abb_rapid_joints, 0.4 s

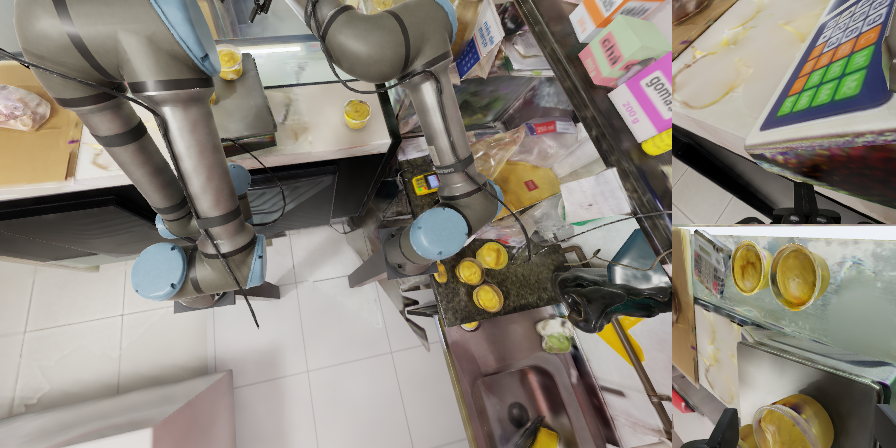R joints -63 -148 -31 -87 133 15, 754 128 215, -23 64 -74, 13 -73 -67, 87. L joints -89 -132 -160 61 126 -9, 350 336 15, 52 59 -62, 49 -80 -35, 0. Camera -113 -3 746, 29 -12 -95, -15 -99 7
T_ROB_R: MoveAbsJ [-63.0,-147.7,-31.2,-86.5,133.3,15.1], vmax, fine, tool0;
T_ROB_R: g_MoveTo 87.4;
T_ROB_L: MoveAbsJ [-88.9,-131.9,-160.5,61.1,126.2,-8.7], vmax, fine, tool0;
T_ROB_L: g_MoveTo 0.0;

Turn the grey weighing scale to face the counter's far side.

T_ROB_R: MoveAbsJ [-62.2,-156.2,-24.0,-87.3,138.1,14.8], vmax, fine, tool0;
T_ROB_R: g_MoveTo 87.5;
